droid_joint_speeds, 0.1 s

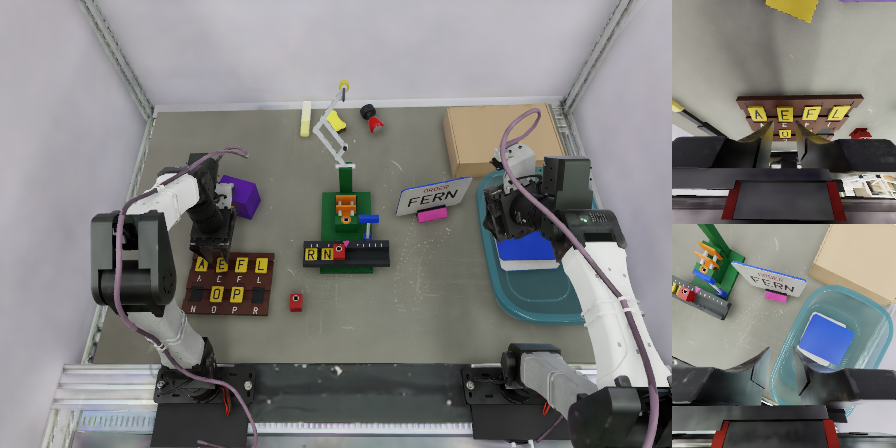R joints -1 59 57 -45 -18 -19, 272 -265 200, 64 31 -70, 44 -90 0, 39. L joints 0 100 65 -53 0 2, 273 309 42, 1 0 -100, -3 -100 0, 35. Camera -167 8 959, 49 4 -87, 1 -100 -4

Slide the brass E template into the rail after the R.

[0.00, 0.00, 0.00, 0.00, 0.00, 0.00, 0.56, 0.01, -0.04, -0.06, 0.06, 0.01, -0.07, 0.62]
